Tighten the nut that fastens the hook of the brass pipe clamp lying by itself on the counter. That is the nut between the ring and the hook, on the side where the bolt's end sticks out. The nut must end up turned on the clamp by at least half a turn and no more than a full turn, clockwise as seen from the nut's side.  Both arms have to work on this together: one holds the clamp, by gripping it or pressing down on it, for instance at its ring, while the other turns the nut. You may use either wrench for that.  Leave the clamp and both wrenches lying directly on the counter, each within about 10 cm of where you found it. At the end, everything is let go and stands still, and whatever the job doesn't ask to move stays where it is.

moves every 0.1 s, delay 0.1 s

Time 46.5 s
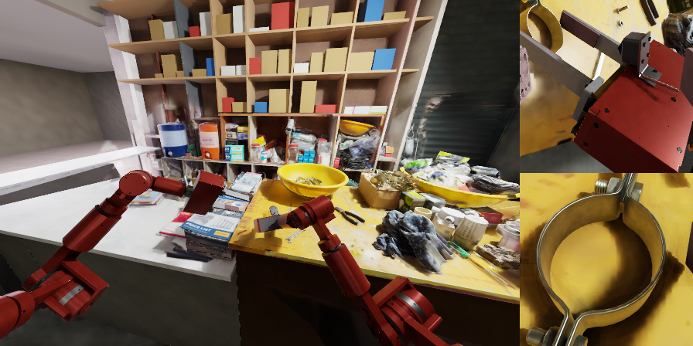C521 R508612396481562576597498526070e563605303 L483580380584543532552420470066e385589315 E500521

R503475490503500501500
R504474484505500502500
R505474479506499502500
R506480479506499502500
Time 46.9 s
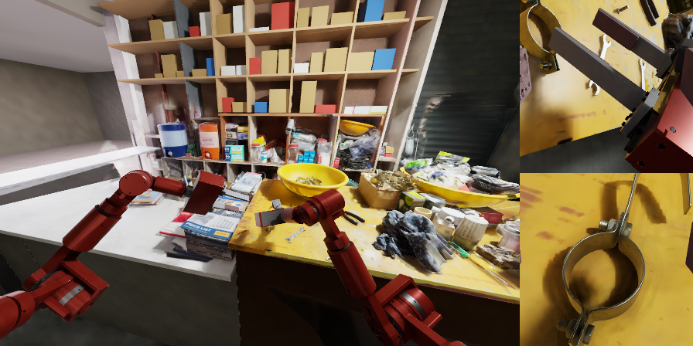C521 R508600391479557580596499526070e564604304 L483580380584543532552420470066e385589315 E500521

R506483480506500502500
R503492489503500501500
R501498497
hold
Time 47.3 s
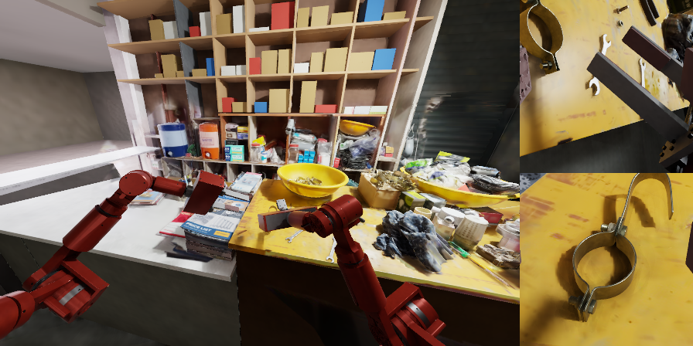C521 R510594385478551583596499527070e565607302 L483580380584543532552420470066e385589315 E500521

hold
hold
hold
hold
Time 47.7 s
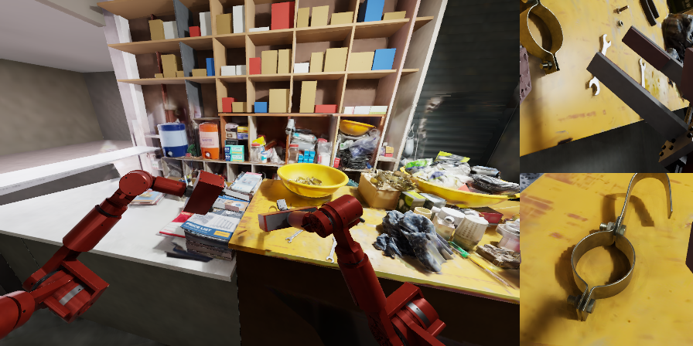C521 R510594385478551583596499527070e565607302 L483580380584543532552420470066e385589315 E500521

hold
hold
hold
hold
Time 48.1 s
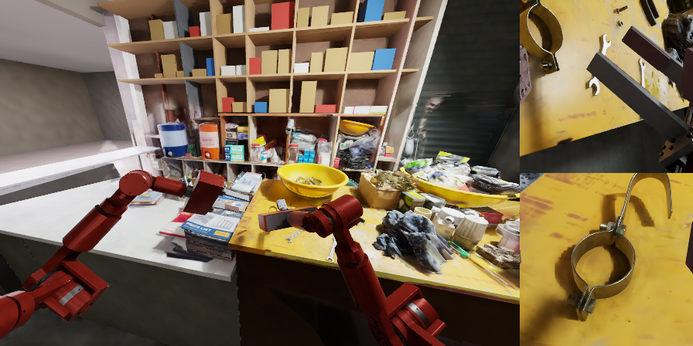C521 R510594385478551583596499527070e565607302 L483580380584543532552420470066e385589315 E500521

hold
hold
hold
hold
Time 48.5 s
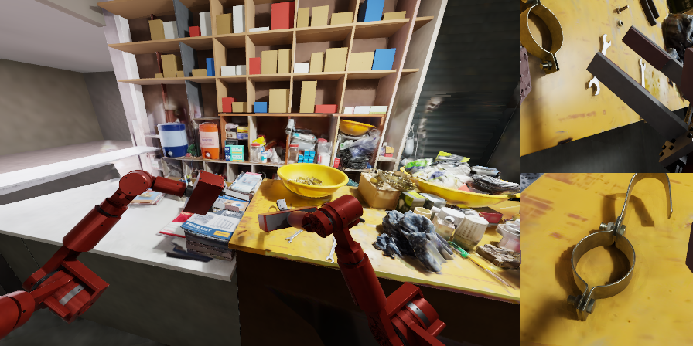C521 R510594385478551583596499527070e565607302 L483580380584543532552420470066e385589315 E500521

done
